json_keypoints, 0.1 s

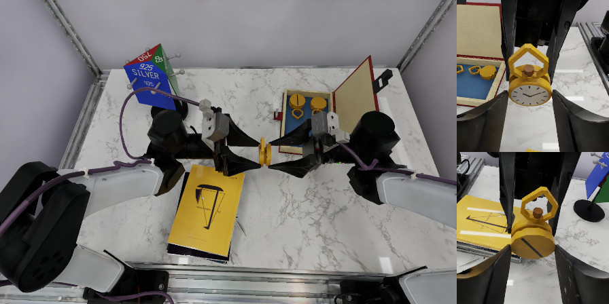R 276 -39 193, 1 100 0, 99 0 16, 50. L 275 -1 195, 2 -100 1, -100 -2 0, 51. Camera -3 24 704, 48 7 -87, 5 -100 -5
{"right": {"points": [274.9, -159.4, 194.1, 240.7, -39.3, 187.7, 310.3, -39.6, 199.3]}, "left": {"points": [273.4, 118.7, 194.3, 239.6, -1.8, 195.3, 311.0, -0.7, 195.6]}}

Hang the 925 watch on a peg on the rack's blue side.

{"right": {"points": [267.0, -159.8, 187.9, 237.7, -40.2, 178.8, 293.4, -39.4, 196.3]}, "left": {"points": [272.1, 116.9, 194.3, 243.5, -3.2, 195.3, 301.9, -2.9, 195.7]}}
